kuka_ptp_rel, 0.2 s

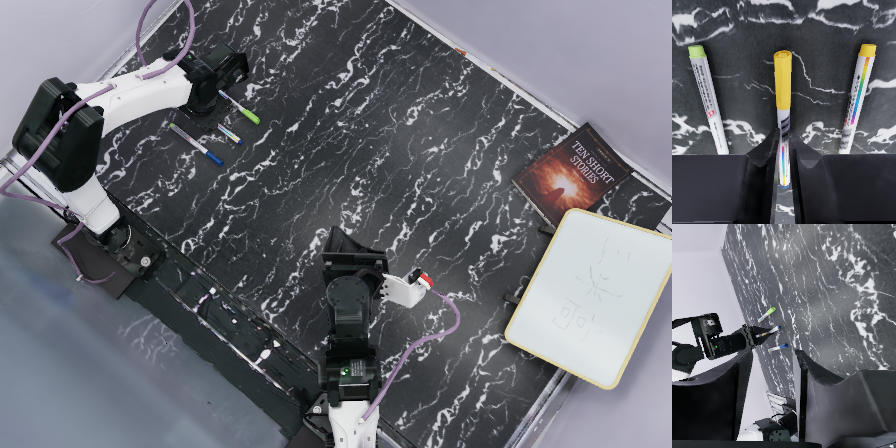R joints 42 62 42 -14 11 84, 260 -64 199, 74 41 -54, -33 -47 -82, 39. L joints -1 104 64 -51 -20 -94, 305 322 21, -1 34 -94, 100 3 0, 9. Camera 159 -132 1101, 13 11 -99, 64 -77 0

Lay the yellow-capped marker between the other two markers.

R: GRIP(39.6)
L: PTP_REL {A1 0.16, A2 0.06, A3 -0.13, A4 -0.11, A5 -0.36, A6 0.06}
L: GRIP(29.7)
